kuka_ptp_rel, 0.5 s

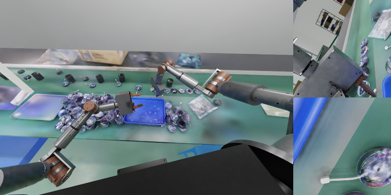R joints -37 74 51 -58 36 87 -69, 724 -215 88, 19 3 -98, 95 23 19, 72. L joints -104 -93 121 -91 -83 44 131, 552 -56 230, 6 -100 1, -50 -4 -86, 72. Torso joints 564. Base. Head -11 52. Camera 154 -15 755, 61 -13 -78, -20 -98 0

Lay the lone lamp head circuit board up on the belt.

END
